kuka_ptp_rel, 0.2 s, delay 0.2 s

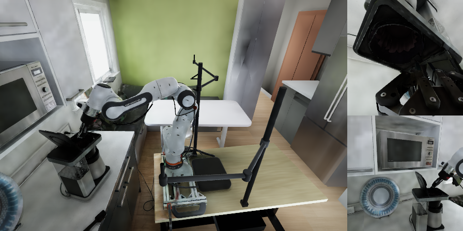R joints 11 -27 -3 -131 5 138 -13, 541 91 393, 53 16 -83, -30 95 -1, 20. Camera 79 891 976, -8 -86 -50, -100 9 0

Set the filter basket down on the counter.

PTP_REL {A1 0.04, A2 0.19, A3 0.21, A4 -1.35, A5 0.09, A6 1.53, A7 0.06}
GRIP(20.6)
